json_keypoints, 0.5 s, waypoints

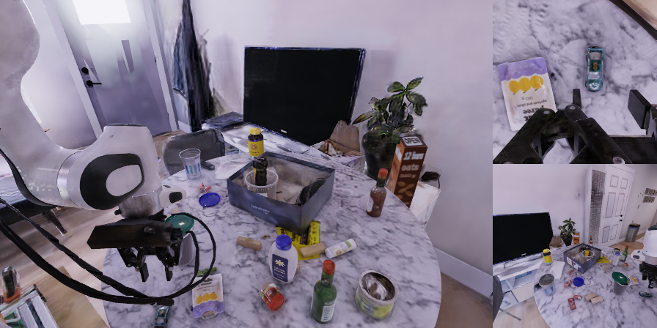R 262 9 114, -17 -13 -98, -62 78 0, 52. Camera 130 -396 593, 66 57 -49, 62 -78 -6
{"arm": {"points": [282.2, 25.3, 231.2, 284.3, -18.8, 113.9, 239.5, 37.7, 114.0]}}

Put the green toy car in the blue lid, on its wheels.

{"arm": {"points": [270.3, 11.8, 162.5, 273.6, -31.8, 45.0, 228.1, 24.7, 45.1]}}
